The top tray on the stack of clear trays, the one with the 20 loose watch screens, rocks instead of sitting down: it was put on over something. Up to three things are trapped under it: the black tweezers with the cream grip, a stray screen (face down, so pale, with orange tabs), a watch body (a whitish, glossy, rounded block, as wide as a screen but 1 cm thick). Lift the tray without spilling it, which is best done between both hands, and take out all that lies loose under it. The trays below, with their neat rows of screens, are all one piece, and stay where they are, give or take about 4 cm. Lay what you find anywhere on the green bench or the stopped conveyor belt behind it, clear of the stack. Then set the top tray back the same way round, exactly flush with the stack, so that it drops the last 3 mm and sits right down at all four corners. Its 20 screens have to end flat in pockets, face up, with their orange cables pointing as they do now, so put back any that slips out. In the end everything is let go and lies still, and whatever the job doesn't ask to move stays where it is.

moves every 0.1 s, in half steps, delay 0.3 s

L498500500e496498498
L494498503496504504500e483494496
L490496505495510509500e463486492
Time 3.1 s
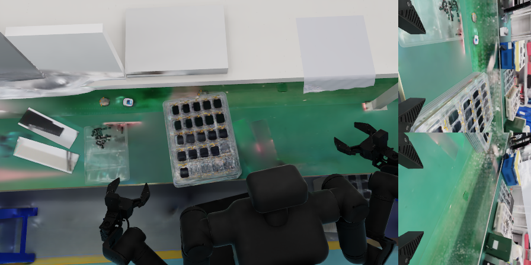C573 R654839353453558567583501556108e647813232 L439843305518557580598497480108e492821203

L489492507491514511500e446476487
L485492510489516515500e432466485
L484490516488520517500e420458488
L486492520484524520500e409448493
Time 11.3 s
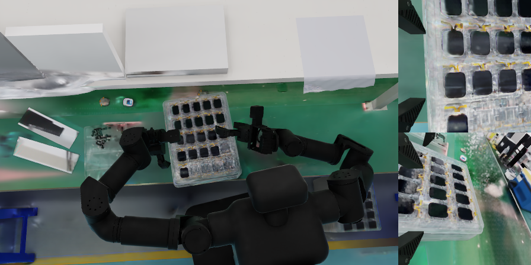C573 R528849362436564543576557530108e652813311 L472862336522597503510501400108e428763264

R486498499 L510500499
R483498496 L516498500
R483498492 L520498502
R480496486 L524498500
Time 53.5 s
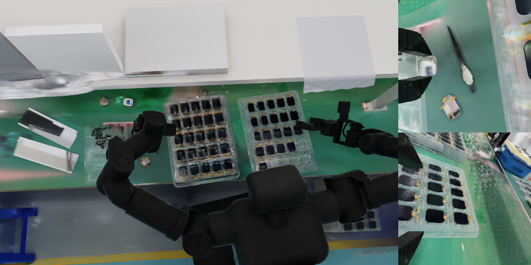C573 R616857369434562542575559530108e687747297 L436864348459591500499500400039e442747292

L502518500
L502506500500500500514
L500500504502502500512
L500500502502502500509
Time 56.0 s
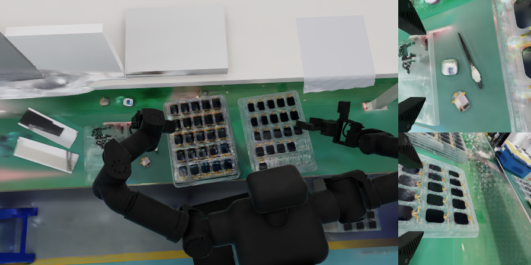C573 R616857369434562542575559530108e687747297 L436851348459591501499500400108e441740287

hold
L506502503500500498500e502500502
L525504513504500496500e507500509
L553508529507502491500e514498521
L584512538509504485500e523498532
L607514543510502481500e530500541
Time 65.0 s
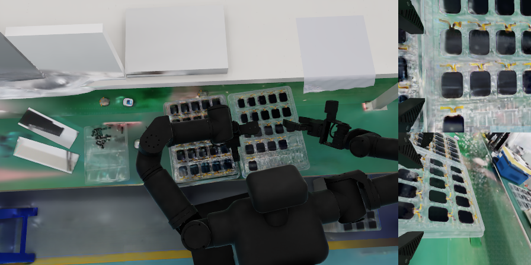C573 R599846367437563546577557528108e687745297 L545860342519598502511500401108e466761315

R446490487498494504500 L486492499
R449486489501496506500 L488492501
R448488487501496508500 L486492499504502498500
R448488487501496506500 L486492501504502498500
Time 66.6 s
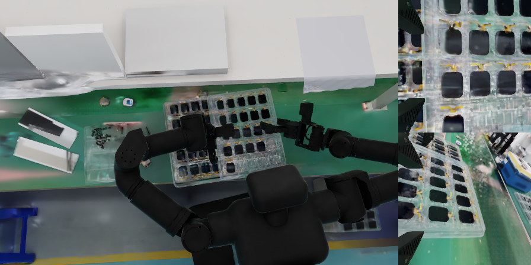C573 R575847365437564545578556529108e686770301 L520860340519598503511501401108e447757301

R453486489501496506500 L490492499
R451488489501496506500 L490492499
R451488489501496506500 L488492499
R450488487501496506500 L488490497
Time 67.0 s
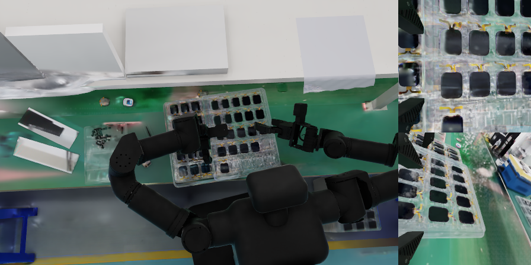C573 R569846365437563545577556529108e684778302 L515860340519598503511501401108e444756297

R450488487501496506500 L490490497
R450490487499496506500 L490492499
R452490487499496506500 L490492499
R452488485499496506500 L490492497
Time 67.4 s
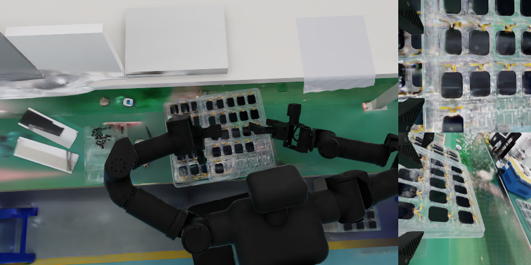C573 R563846365437563546577556530108e681785303 L508860340519598503511501401108e441756293

R452490483499496506500 L489492495
R452490485501496506500 L489494495
R452492485501496506500 L489494495
R452492483499496506500 L489494495
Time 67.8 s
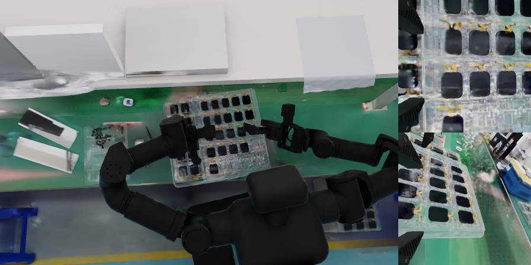C573 R557846364437563546577556529108e677791305 L503860339519598503511501401108e438756288

R452492483498496504500 L489494495
R452490483498496504500 L489494495
R458490484499496506500 L496492498
R458490484501496506500 L496492498
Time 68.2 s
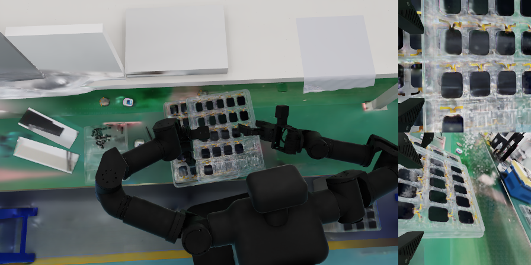C573 R552847363437563546577556529108e673796306 L498861338519598503511501401108e436756284

R454490483501496506500 L492492497
R450490481499494506500 L487494495
R452492481499496506500 L488494497
R452490483499496506500 L488494497
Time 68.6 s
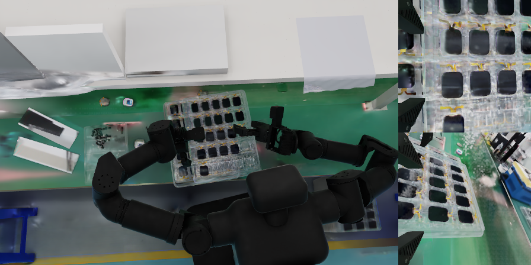C573 R547847363437563546578556529108e669801307 L493861337519598503511501401108e434756280

R452492481499496506500 L488494497
R452490483499496506500 L490494497
R458490482499496506500 L496494498
R460490482499494506500 L498494498
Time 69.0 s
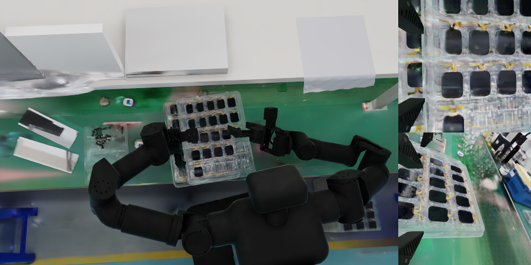C573 R541847362437562546577556529108e663806308 L486861336519598503511501401108e431757275

R462490482498494504500 L498494498
R462490482498496504500 L498494498
R462490484499496506500 L500492498
R464490484499496506500 L502494498
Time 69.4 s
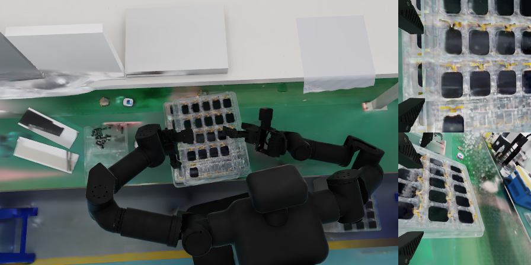C573 R536848361437563546577556529108e659809309 L482862336519598503511501401108e430757272

R466490483499496506500 L504494500
R468488483499496506500 L504494498
R468488483501496506500 L506492497
R470488485501496506500 L506492499
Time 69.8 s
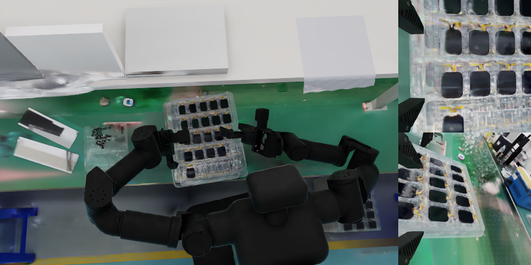C573 R533848361437563546577556529108e656811310 L479862335519598503512501401108e429758270

R472490483498496504500 L508492499
R472490485498496504500 L508494499
R470490485499494506500 L508494499
R470490483499494506500 L508494499
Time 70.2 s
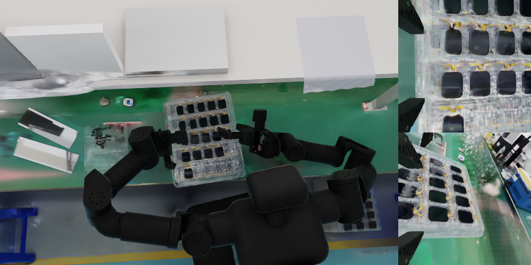C573 R531848360437562547577556529108e654812310 L477862335519598503511501401108e429758268

R470488483499496506500 L508492499
R470488483499496506500 L508494499
R472488483499496506500 L508494499
R472488483498494504500 L508492499
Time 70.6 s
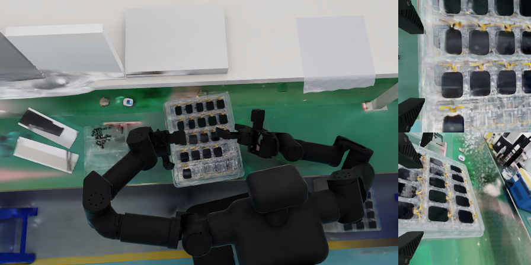C573 R529848360437562546577556529108e652813311 L475862335519598503512501401108e429758267

R470488485498494504500 L508492499
R472490485499496506500 L510494499
R476490482499496506500 L514494499
R480490484499496506500 L516492498
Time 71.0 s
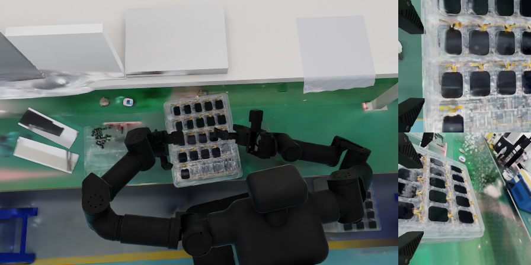C573 R527848360437563546577556529108e651814311 L473862334519598504511501401108e428759266

R480490484499496506500 L516492500
R480490484498496504500 L516494500
R480488484498496504500 L516494500
R480488484499496506500 L516494500
R480490484499494506500 L516494500
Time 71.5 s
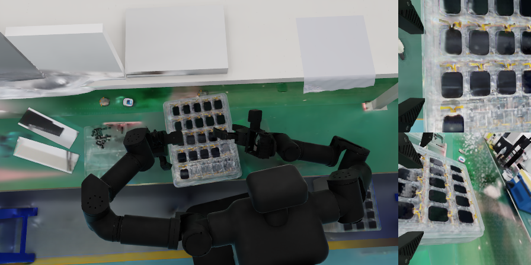C573 R527848360437563546577556529108e650814311 L473862334519598504512501401108e428759265

R480490484499494506500 L516494498
R480490484499496506500 L518494498
R482490484498496504500 L518494498
R482490484498496504500 L518494498
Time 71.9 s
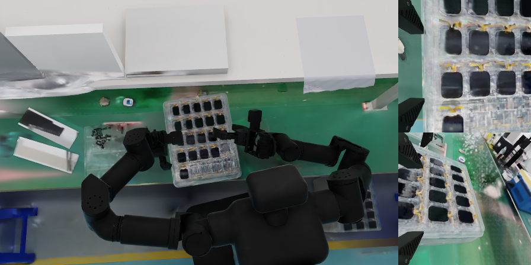C573 R527848360437562546577556529108e650814311 L473862334519598504512502401108e428759265

R482490484499496506500 L518494498
R480488484499496506500 L518494498
R480488484499494506500 L518494498
R482498484499494506500 L518500498
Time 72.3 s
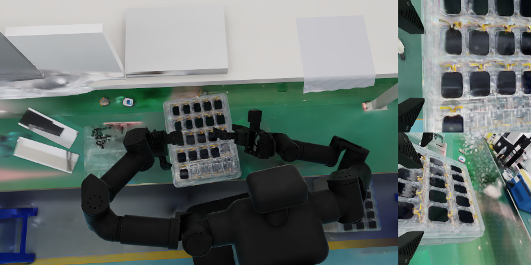C573 R527848360437562546577556529108e650815311 L473862334519598504512502401108e428759265

R482506484499494506500 L520506496502504498500
R484510482499496506500 L522508496
R486510481499496506500 L521508494500504500500
R486508481497496506500 L521506494
R485502489496496504500 L520500500500506498500
R485500493498496504500 L519496504500506496500
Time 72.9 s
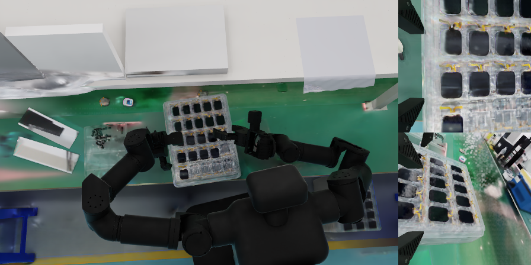C573 R527851359436562546576557530108e650815310 L472864334518598505513502401108e428759266

R483498494498496504500 L519494506500506496500
R483498494 L517494506500506496500
R483498496 L517494508502506496500
R483496496 L517494508
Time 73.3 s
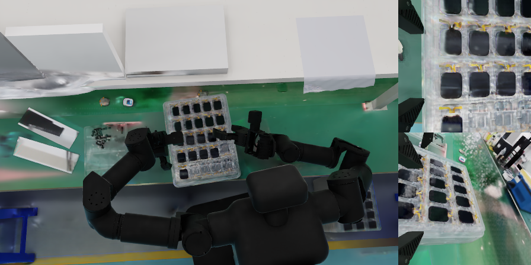C573 R527851361435561546576558530108e651815310 L472865335518598504512502401108e429759267

R485494493 L517494508
R483494494 L513492507
R483494494 L511492505
R483494494 L508494503
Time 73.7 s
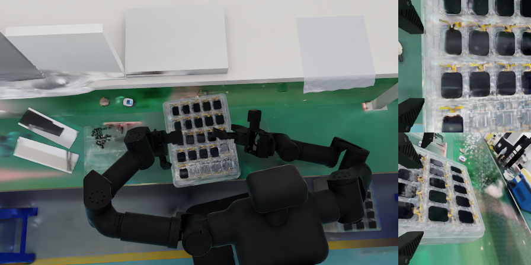C573 R526852361435561545576558530108e650815310 L472865336518598503512501401108e429759268

R481494492 L504494504
R481494492 L502496502
R481494490 L500496502
R481494490 L500496502
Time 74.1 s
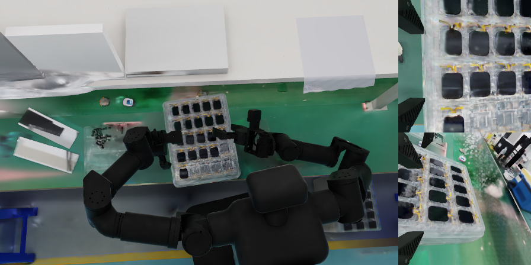C573 R526852361435561545576558530108e650815310 L472865336519598503511501401108e429759268

R481494490 L498498500
R483494488 L494498501
R483494488 L496498500
R483494488
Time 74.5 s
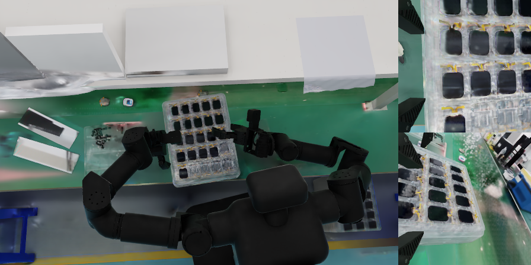C573 R526852362435561546576558529108e650815310 L471865336520598504510502401108e429759267

R485494487
R485494487
R485496487
R485496487
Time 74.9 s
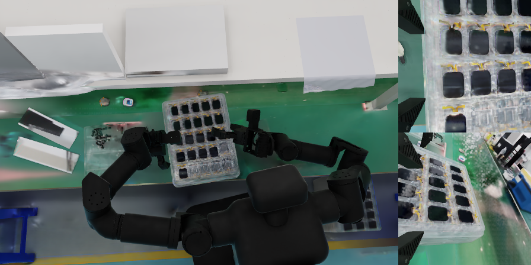C573 R525852362435561546576558530108e649815311 L471865336520598504509502400108e429760267

R485494487
R485494487
R485496487
R485494487
R485494487
R485496487
R485494487
R485494487
R495496494 L496498498
R506496499 L494496499
R506496501 L496496500
R506490501 L498486502
R504486500 L498476500
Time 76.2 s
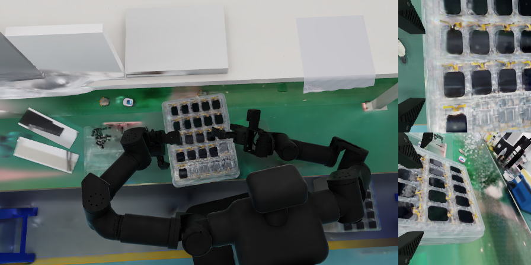C573 R525852362434560544574559530108e650815311 L470865336520598504510502400108e428760266

R502482502 L498470502
R502480502 L500468504
R502480502 L501468506
R504480502 L500468504
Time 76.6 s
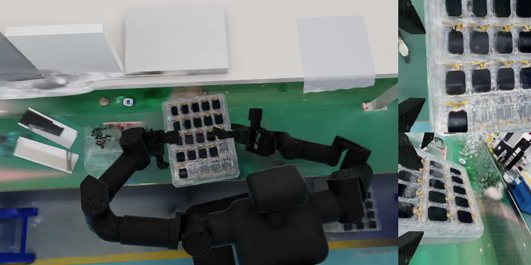C573 R526850362434560544574560530108e652814311 L470861335520598503510501400108e428759264

R502486500 L500480504
R502486500 L500480504
R502484500 L498474502
R502480502 L498468504
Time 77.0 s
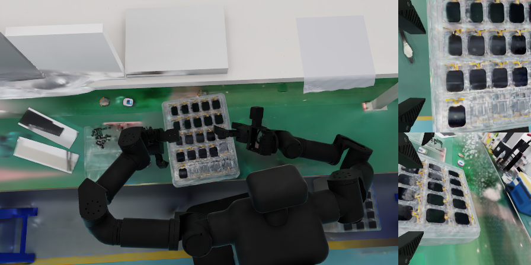C573 R527846362433560544574560530108e652813312 L470856336520598504509502400108e428758262

R502480502 L500468504
R504480502 L500468504
R504480502 L500468504
R502488502 L500480504
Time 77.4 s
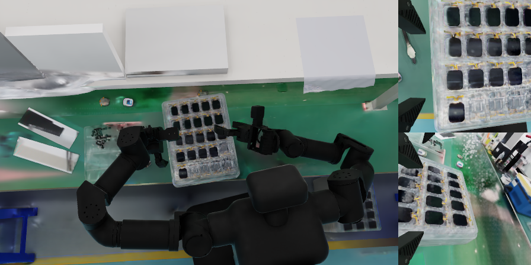C573 R527843362434560544574560530108e652812312 L470850335520598503510501400108e427758260

R500494502 L500492504
hold
hold
hold
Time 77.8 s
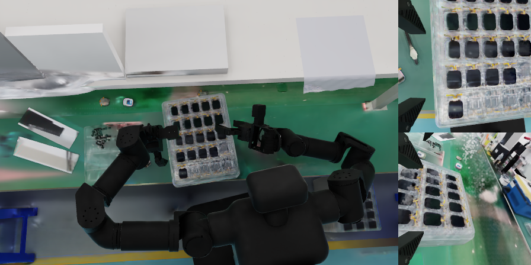C573 R528841362433560544574560530108e653811313 L470846336520598504509502400108e427757259

hold
hold
hold
hold
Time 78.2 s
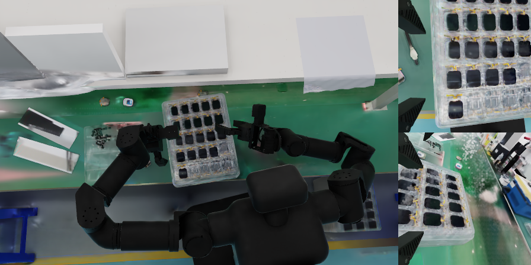C573 R528841362433560544574560530108e653811313 L470846336520598504509502400108e427757259

hold
hold
hold
hold
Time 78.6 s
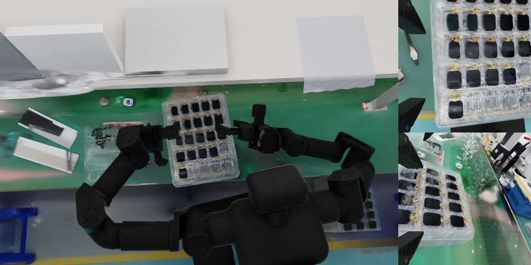C573 R528841362433560544574560530108e653811313 L470846336520598504509502400108e427757259

hold
hold
hold
hold
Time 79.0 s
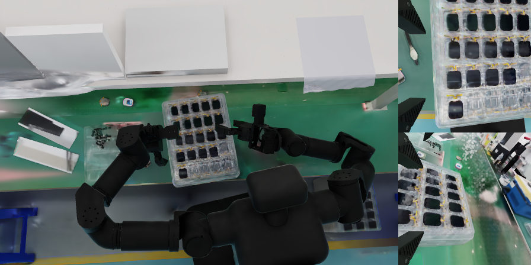C573 R528841362433560544574560530108e653811313 L470846336520598504509502400108e427757259

done
